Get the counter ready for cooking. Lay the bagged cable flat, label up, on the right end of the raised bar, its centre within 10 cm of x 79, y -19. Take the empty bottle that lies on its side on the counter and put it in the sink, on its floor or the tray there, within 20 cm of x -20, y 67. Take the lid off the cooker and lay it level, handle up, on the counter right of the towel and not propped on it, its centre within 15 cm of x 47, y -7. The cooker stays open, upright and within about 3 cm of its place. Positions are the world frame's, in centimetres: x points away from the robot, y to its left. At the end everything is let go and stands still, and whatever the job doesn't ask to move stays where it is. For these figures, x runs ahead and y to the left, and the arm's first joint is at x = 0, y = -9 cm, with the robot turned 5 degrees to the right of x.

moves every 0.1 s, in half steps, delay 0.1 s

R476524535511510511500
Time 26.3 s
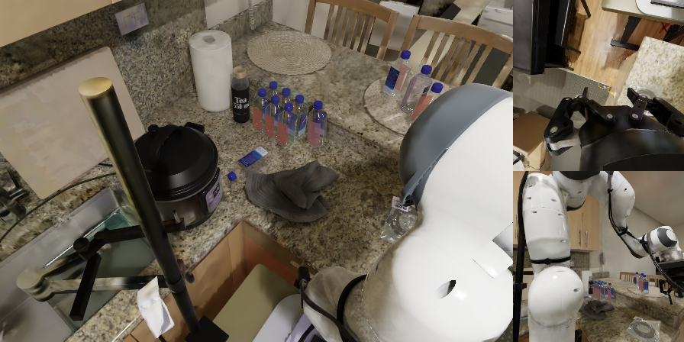C549 R652663333514597479410521537088e554553282

R453548570525518523500
R434570602534526534500
R430582618539528538500
R433586621539528540500
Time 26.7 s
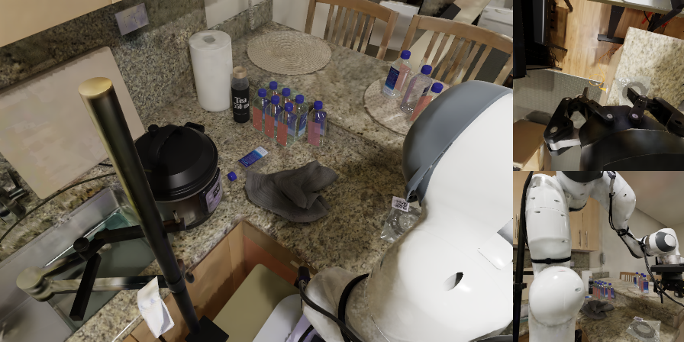C549 R642671345498600493413502550088e557553285

R438584620539526538500
R441582621539526538500
R443580623541528538500
R442580625541528538500
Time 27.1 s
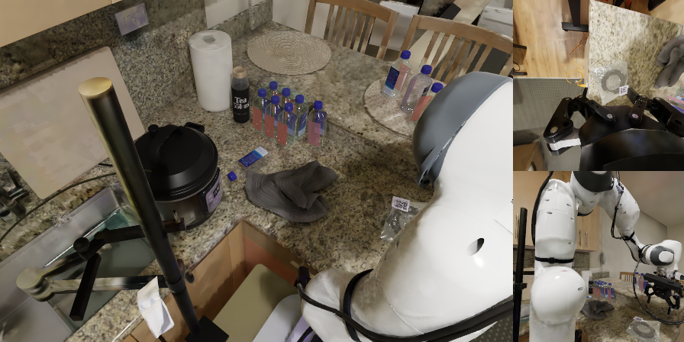C549 R630683362477596515425473560088e563556293

R442580625542528537500
R442580625540528536500
R444582626540528536500
R468558591529520523500
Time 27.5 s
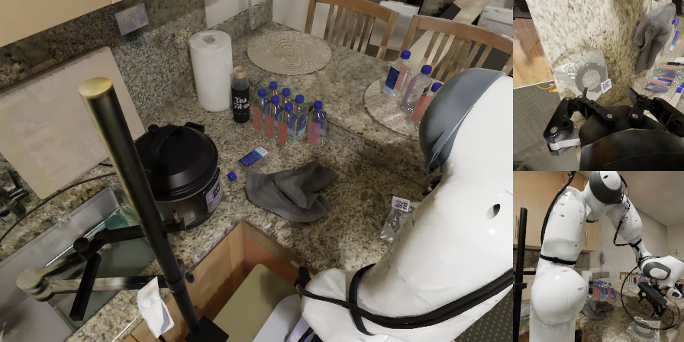C549 R618694380462584538443446562088e570560302

R493536554518510511500
R511514526510504503500
R519496516507502498500
R517490513507502498500
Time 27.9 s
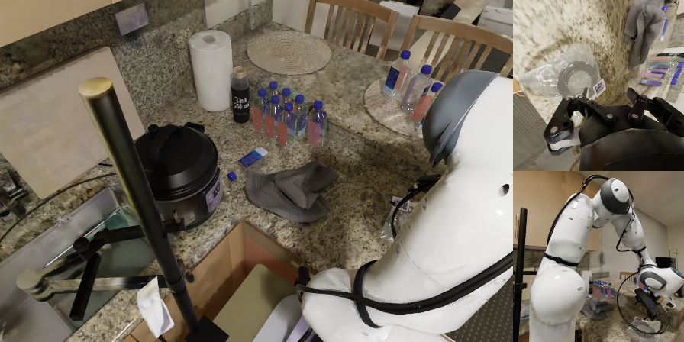C549 R615700385459580544449440562088e574564308

R511490511507500498500
R506494508
R503498503
hold
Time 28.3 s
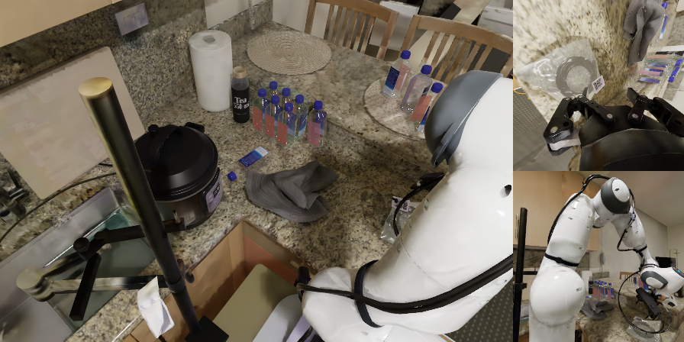C549 R617699387460579547449438560088e574564307

hold
hold
hold
R486524504508502508500
R476546510516502517500
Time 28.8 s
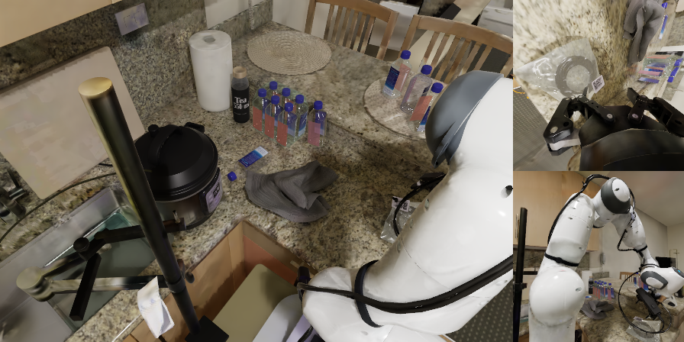C549 R617698387460578548449438559088e576565308

R465568513525500523500
R457580511527498528500
R471578508521498522500
R487568509513498514500
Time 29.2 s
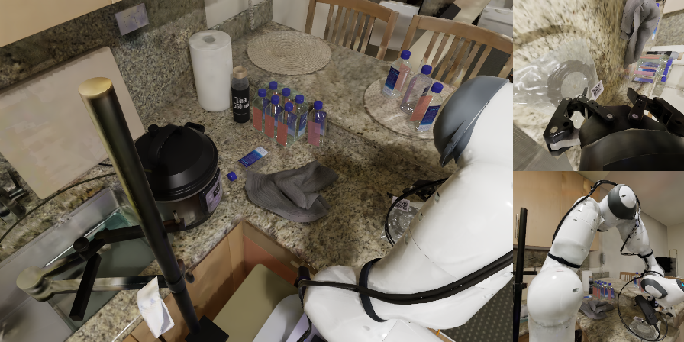C549 R611708388453568557457426552088e581569311

R497552510506498508500
R501538513505498505500
R523532486
R545534458
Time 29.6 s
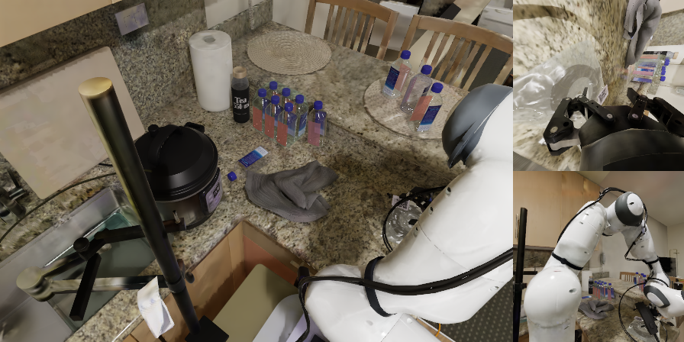C549 R612712389451564559459423549088e586573313

R568532434
R584534413
R589536402494494500500
R588536400494494500500
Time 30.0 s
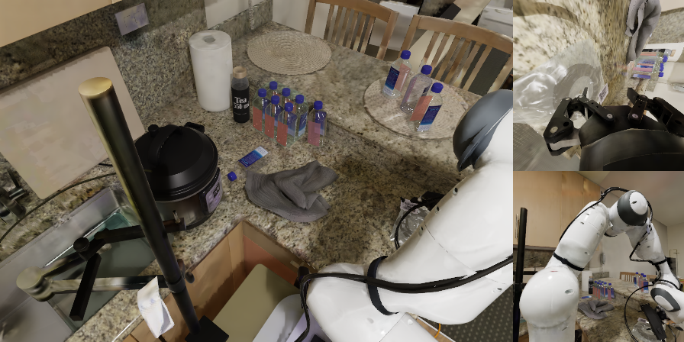C549 R622712382452563561460422548088e590575311

R570536412494494500500
R556536424493492502500
R530536446493492502500
R513536462491492502500
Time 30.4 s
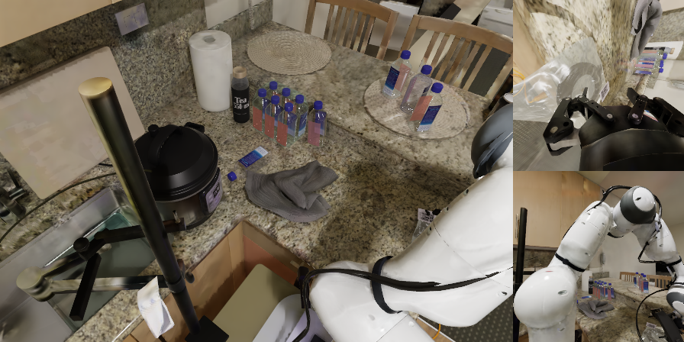C549 R633712373453562562460422548088e594576308

R502536471491492502500
R497536474489492501500
R497536474491492502500
R497536474491492502500
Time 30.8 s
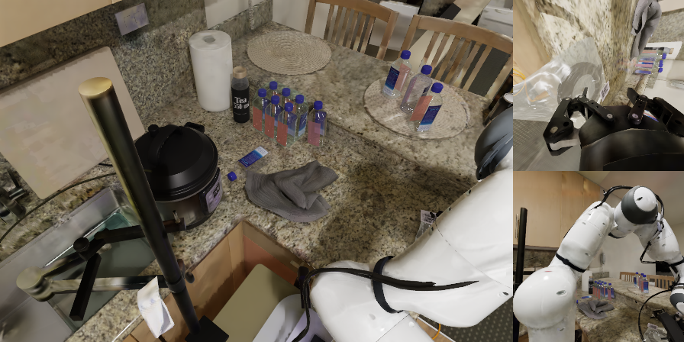C549 R633712373452562562459422547088e595577307

R497536474491492502500
R497536474491492502500
R497508487491494502500
R499480498491494502500
R519458476504494514500
R536436454518494526500
R565440423528496535500
R591460399531496538500
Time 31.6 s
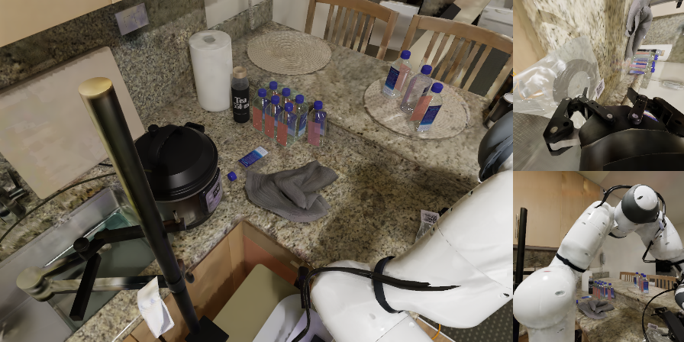C549 R637704371447554566464416540088e599579304

R604490388533496538500
R605512392535492539500
R579558418537490539500
R553596442537488537500
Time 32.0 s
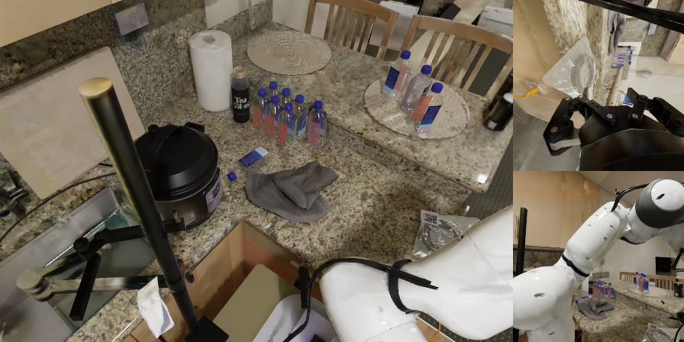C549 R653700355443530576480405523088e612592295

R515628475535486537500
R490642499534486534500
R461608527527486528500
R442568544521488520500
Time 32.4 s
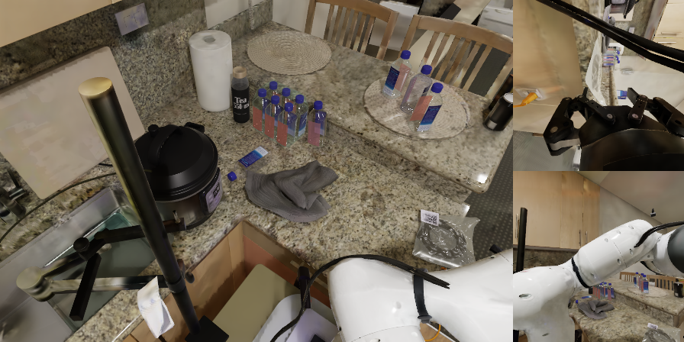C549 R654718353439508579495400506088e623616289

R441526548511490513500
R445498543504490507500
R464486525499490504500
R475488510496492501500
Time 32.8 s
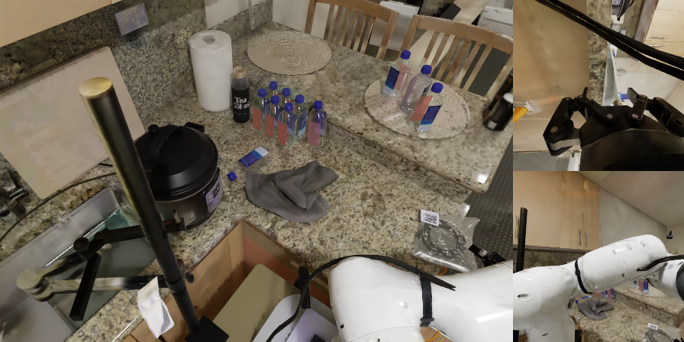C549 R647722360437499577499400498088e625626290

R480490498495494503500
R483492493495496503500
R484494491495496503500
R482494491495496503500
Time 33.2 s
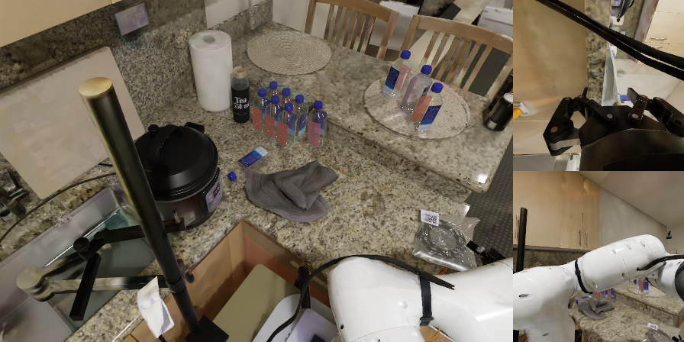C549 R647722361436499577499400498088e625625291

R484496491495496503500
R486496492495496503500
R490498493496496501500
R493498496
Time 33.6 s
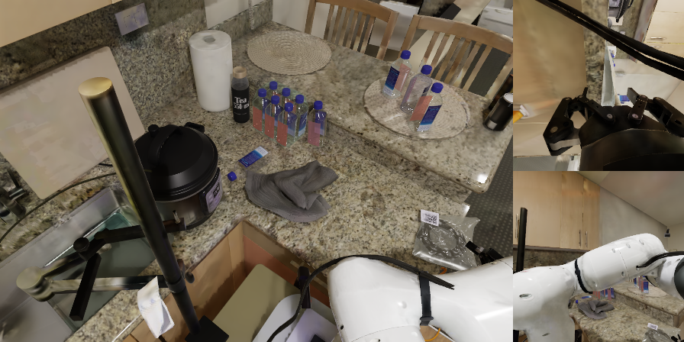C549 R645721360436499577500400499088e625624291

R497500497
hold
hold
hold
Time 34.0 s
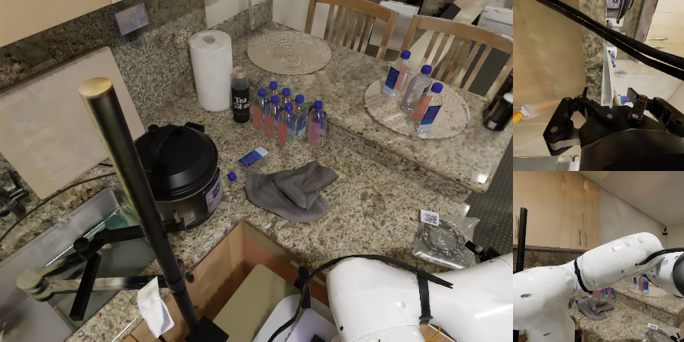C549 R645721360435500576500400500088e625623292

hold
hold
hold
hold
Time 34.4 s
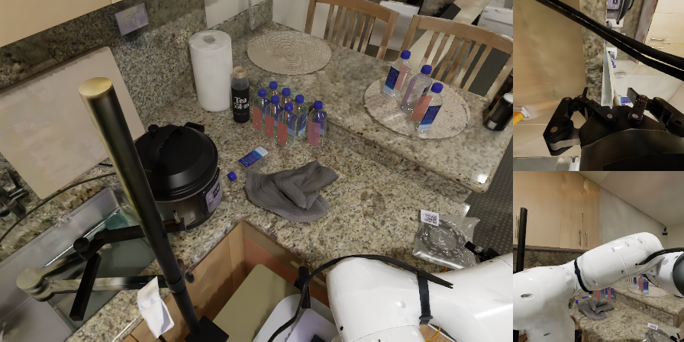C549 R645721360435500576500400500088e625623292

hold
R502502501499500502460
R502502501499500502460
R502502501499500502460
R502502501500500500460
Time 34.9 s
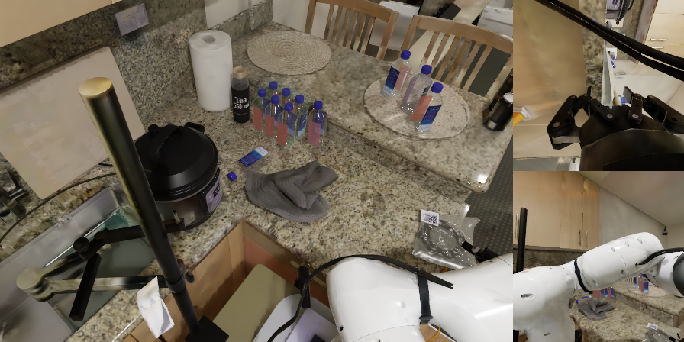C549 R645721360435500576500400500065e625623292

R502502501500500500460
R502502501500500500460
R502502501500500500460
R504502501500500500466
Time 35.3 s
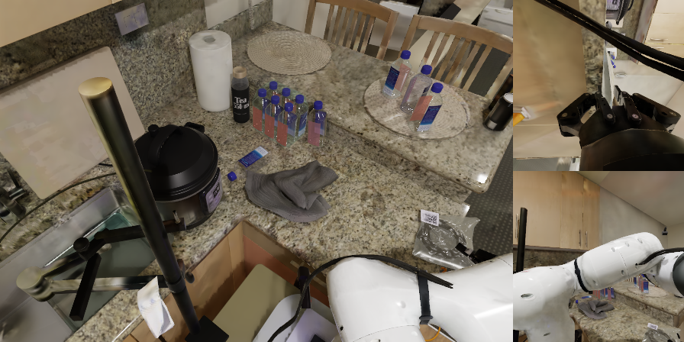C549 R645721360435500576500400501024e625623292

R502500501500500500477
R502500501500502500484
R502498501500502500484
R501496502500502500484
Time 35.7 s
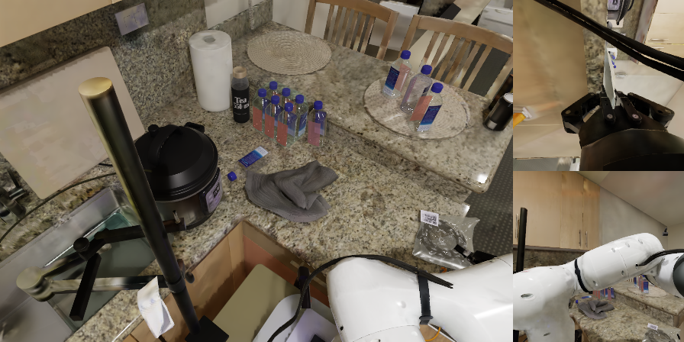C549 R645722359435500576500400501017e624622292

R501496502
R501496502
R501496502
R501496502
R506448510500512500490
R512398516500522500490
R517354530500536500490
R515326535498546499490
R507332548496558499490
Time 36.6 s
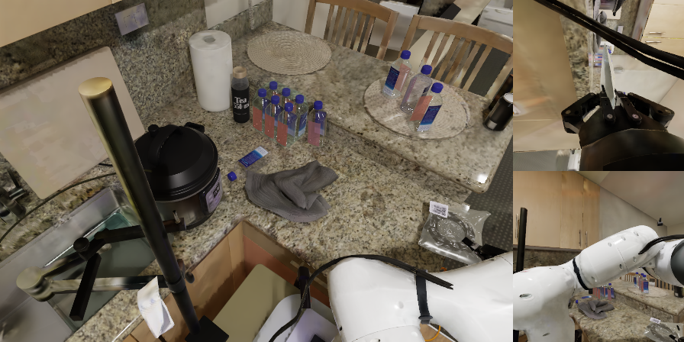C549 R649707363444497583501400498017e622611290

R495350555494564500490
R483384562491570502490
R474412563491572502490
R473436567492572500490
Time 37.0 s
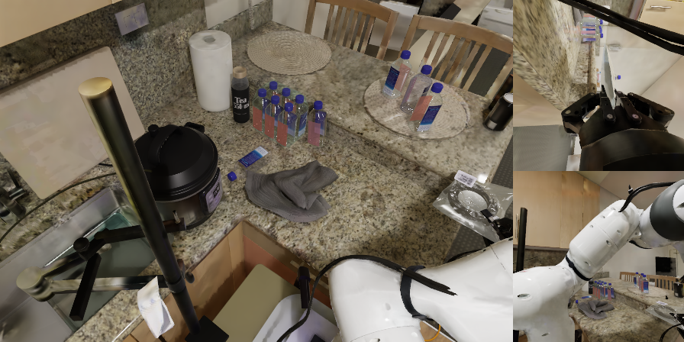C549 R654687374473496596503400497017e612589290

R475454568491572495490
R484474581489570495490
R491486591489568495490
R499508599489562495490
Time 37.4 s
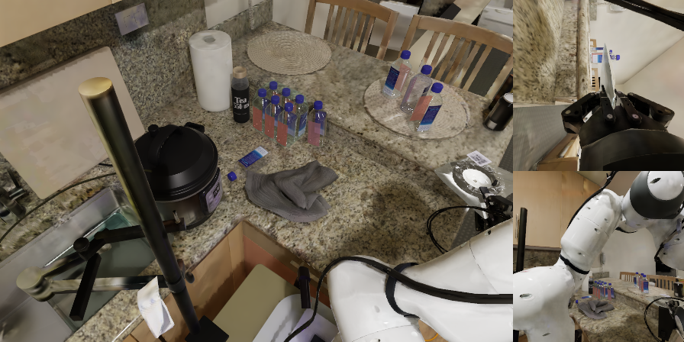C549 R654680387509496599504400496017e602578293

R506526605489558495490
R509550581489542495490
R511570557489528495490
R515576527489516495490
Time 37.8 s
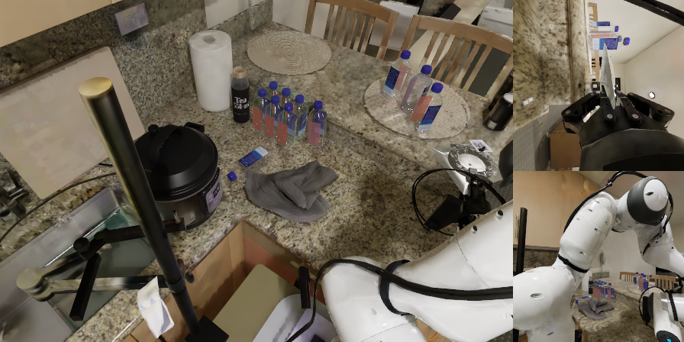C549 R653682402532498595503400496017e599577300

R522578510491512493490
R520560503491508493490
R516542502493506494490
R512524501493504494490
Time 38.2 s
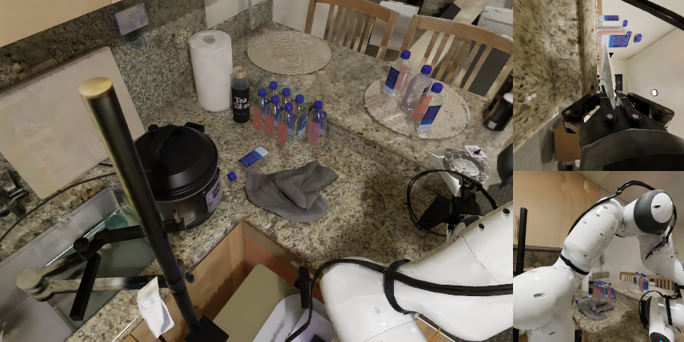C549 R655690404535499594504400498017e602581303

R511514499494504492490
R507510498494504492490
R505512497494504492490
R503512497495502495490
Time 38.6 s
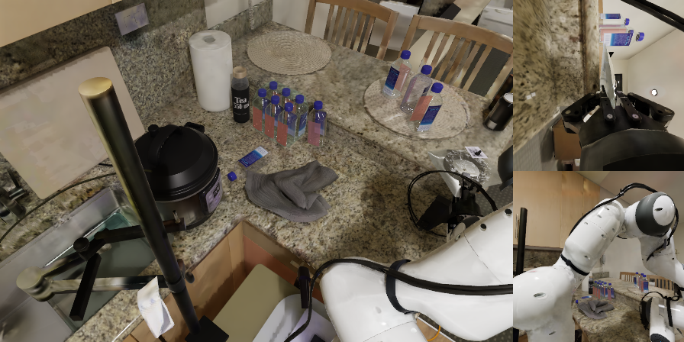C549 R656691404536499593502400498017e603582303

R501512498
R500510500
R499506502
R499502504
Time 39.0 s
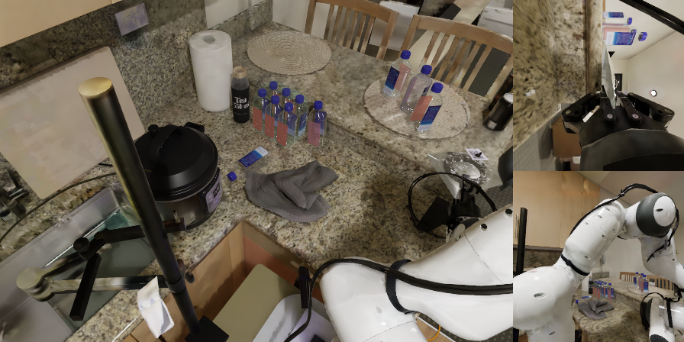C549 R656692403537500593500400500017e603583304

R499500504
hold
hold
hold
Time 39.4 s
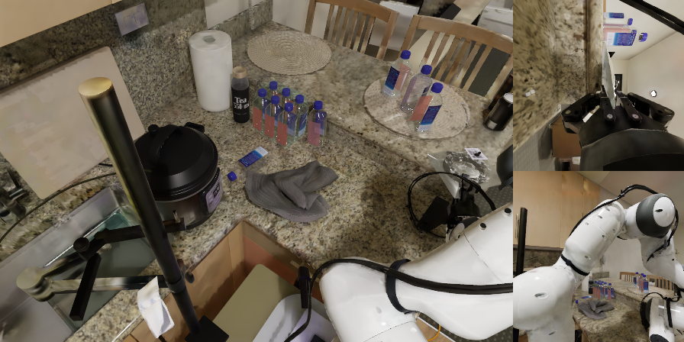C549 R656692404536500593500400500017e603583304

hold
R501502498499500502538
R499502496499500502538
R488502468499500502537
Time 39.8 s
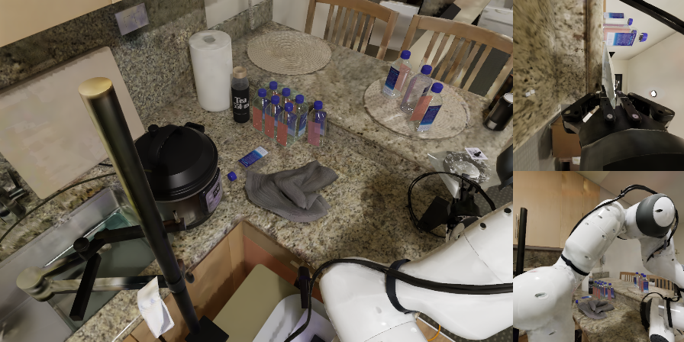C549 R656692404536500593500400500028e603583304

R476500437499500502527
R460488418499500502518
R447466408502498501508
R448436440
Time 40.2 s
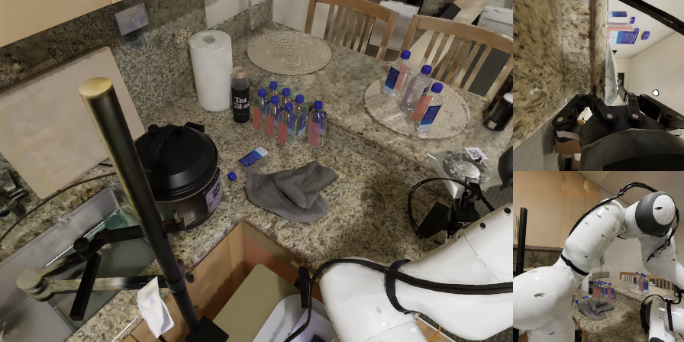C549 R655695397538502593502400502055e602581303

R453416474
R476424518505496497500
R494442550504496499500
R514468568
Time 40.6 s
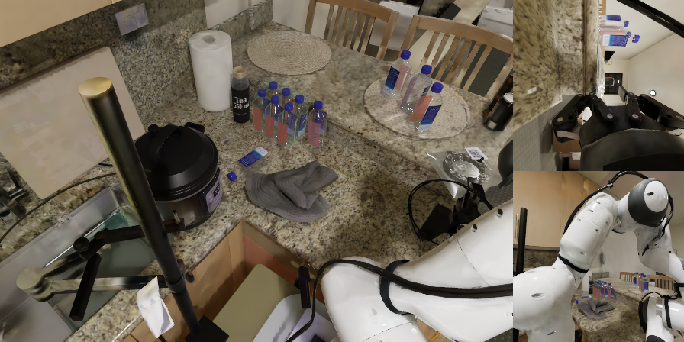C549 R652686396537500593499400501055e598576301

R527490580
R538498585503498505500
R544506589502500507500
R541512578502500507500
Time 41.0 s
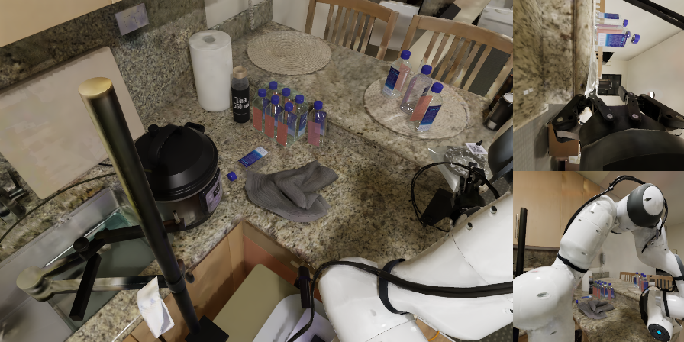C549 R657683407537500593498400501055e597577304

R534514564502500507500
R522514541502500507500
R514512523502500507500
R486486498483482510500
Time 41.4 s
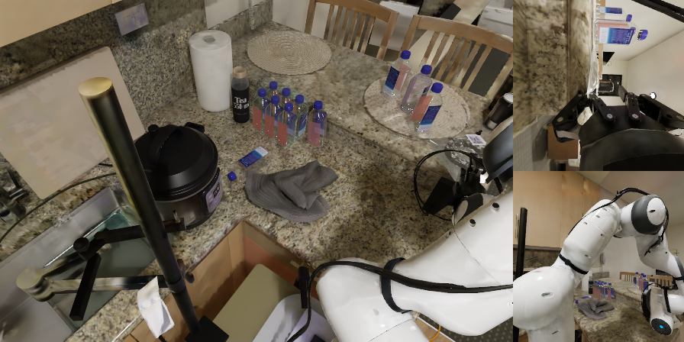C549 R661684414536501593498400501055e598579307

R462460479463464515500
R431448479446446514500
R415434476440438508500
R397440490440434500500
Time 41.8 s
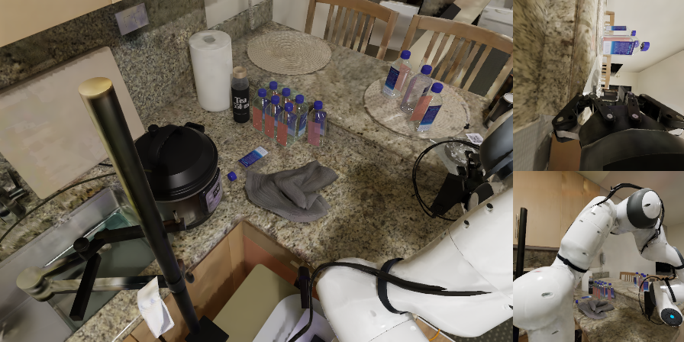C549 R654681414514521597501402521055e592574305

R379460508443430495500
R367482523444428491500
R361498530444428491500
R352500531446428487500
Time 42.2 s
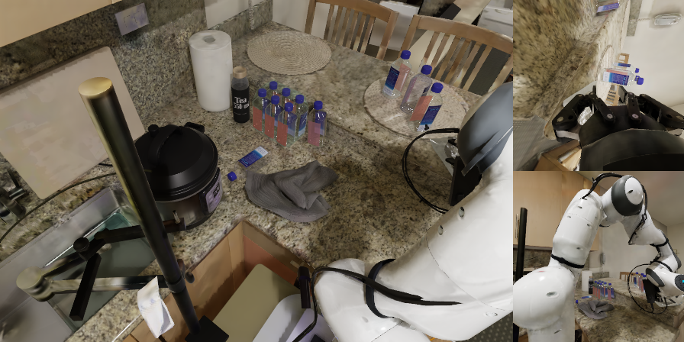C549 R636674417481547586482412544055e582566304

R344494529446430485500
R333482524449438482500
R322470519452444478500
R312460510461458477500
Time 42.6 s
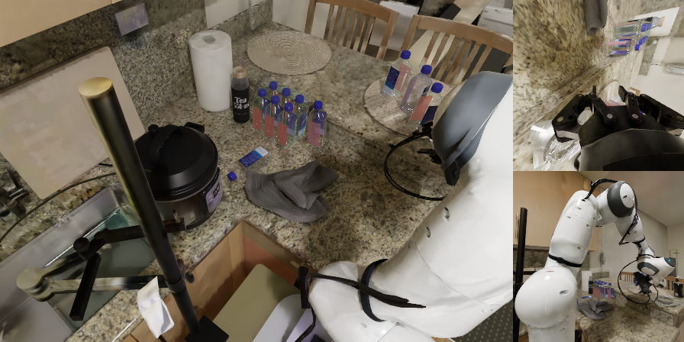C549 R613672424461569561457428554055e574564307

R311452501467466476500
R312452489472476474500
R315454478475480472500
R317458470477484471500
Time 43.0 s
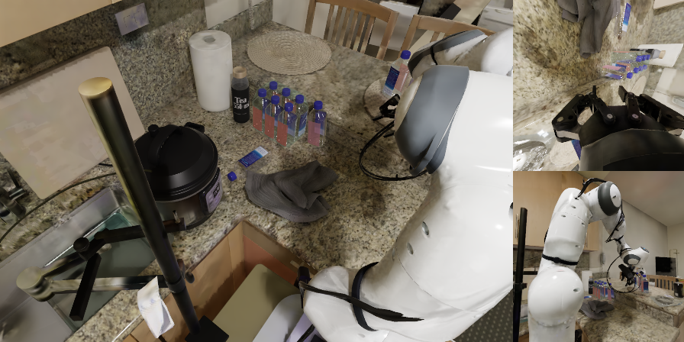C549 R584663430461580546440440553055e561559305

R320458469477484471500
R323462463477486471500
R328464462479486471500
R331468459479488471500
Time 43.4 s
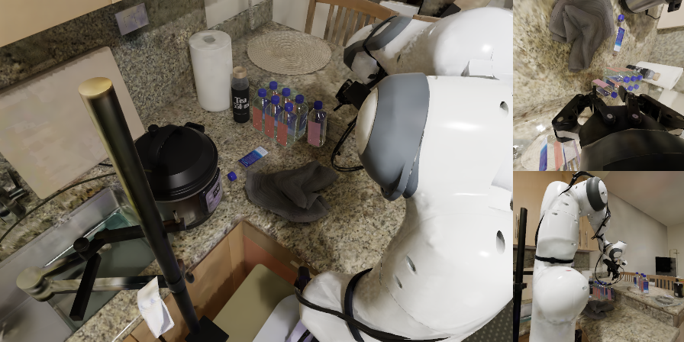C549 R554654431468588535428453551055e550555300

R333470458478488473500
R335474452478490475500
R336474448477490477500
R339472445477490477500
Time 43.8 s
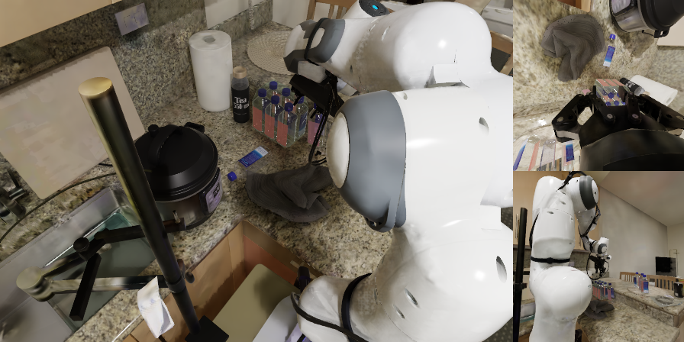C549 R525648428476593528420465548055e542554295

R341472445477492479500
R341472443477492479500
R344474442477494479500
R344476442477494479500
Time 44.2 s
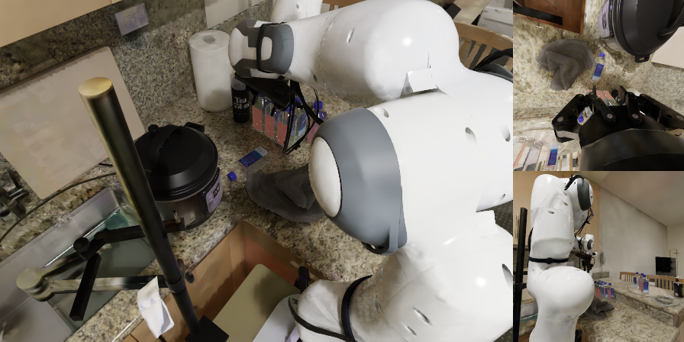C549 R497641421483596520414475545055e538554294

R343480444476496481500
R345484446476496483500
R344486450476496483500
R344486455478496483500
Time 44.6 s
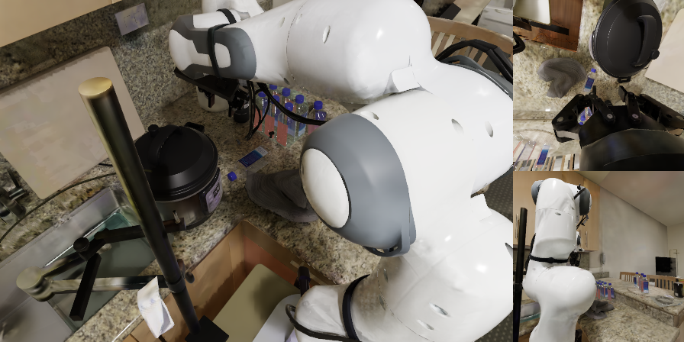C549 R470636411490599513411485542055e535556299

R341484458477496485500
R339484459477496485500
R338482461477498485500
R393492481481500486500
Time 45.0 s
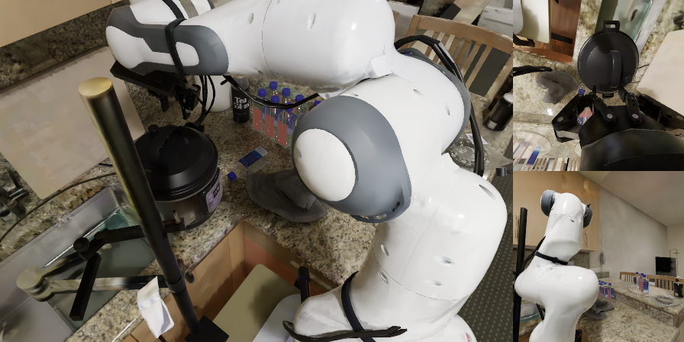C549 R443631402495600506408493539055e531561311

R446504500484504489500
R496512515488506492500
R521512520491506493500
R529508516494506492500
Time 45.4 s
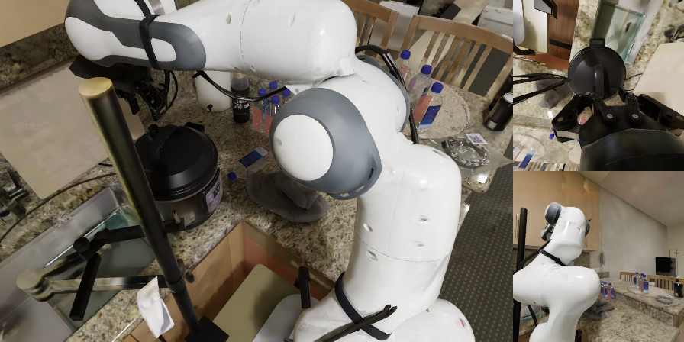C549 R433631401496600501408495539055e526567320

R529506508496504491500
R522504502496502491500
R515504498497502495500
R505504497
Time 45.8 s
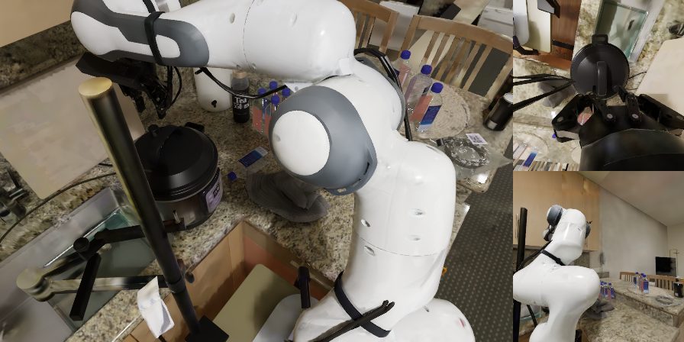C549 R436631402499600500408500540055e526568322

R499502496
R499502496
hold
hold
